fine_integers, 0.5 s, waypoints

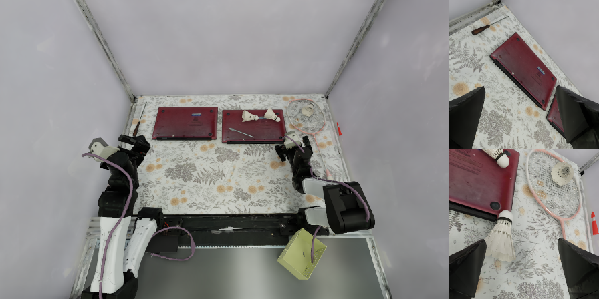R 346 -294 107, 97 -1 -26, 11 -89 44, 86. L 220 344 314, 90 38 -22, 43 -66 61, 87. Camera -185 6 982, 50 2 -86, 0 -100 -2
34638,-29413,10744,22237,5199,17042,8607,21969,34431,31391,19977,11925,18376,8700

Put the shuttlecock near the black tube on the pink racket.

34385,-28665,10462,22065,5878,17291,8680,21969,34434,31407,19970,11924,18384,8700
